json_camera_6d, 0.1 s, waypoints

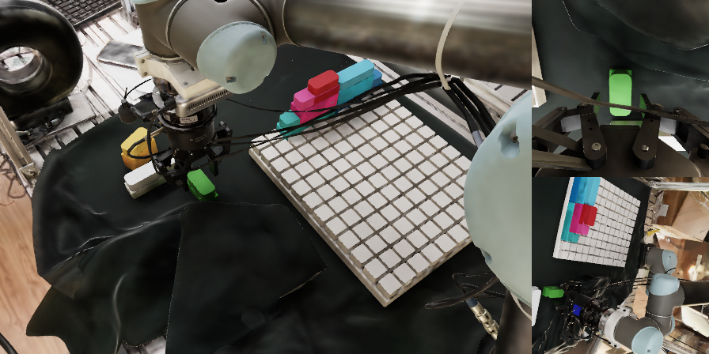R -120 0 833, -1 60 80, -80 48 -37, 56. Camera 716, 2 -60 -80
{"arm": {"position": [-0.120, 0.000, 0.833], "rotation": [0.602, 0.643, -0.474, -0.799, 0.478, -0.365], "gripper": 0.056}}

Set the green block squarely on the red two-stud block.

{"arm": {"position": [-0.120, 0.007, 0.840], "rotation": [0.603, 0.644, -0.471, -0.798, 0.476, -0.370], "gripper": 0.056}}
